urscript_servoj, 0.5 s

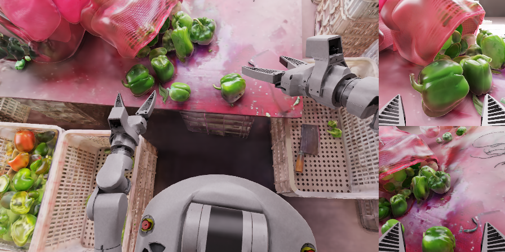R joints -21 -37 -16 -107 77 -68 -12, 640 -58 192, 57 58 -59, 51 -81 -30, 118. L joints 71 0 -11 -122 -4 33 -1, 573 353 59, 91 15 -38, 16 -99 0, 118. Camera 269 19 772, 28 17 -94, 15 -98 -13
servoj([-0.3659, -0.6427, -0.2745, -1.8589, 1.3386, -1.1932, -0.2052]) # right
rq_move(3) # right
servoj([1.2465, -0.0033, -0.1982, -2.1271, -0.0630, 0.5720, -0.0151]) # left
rq_move(4) # left

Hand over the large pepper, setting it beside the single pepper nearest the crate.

rq_move(0) # right
servoj([1.1055, 0.0284, -0.2013, -1.8645, -0.0609, 0.4185, -0.0496]) # left
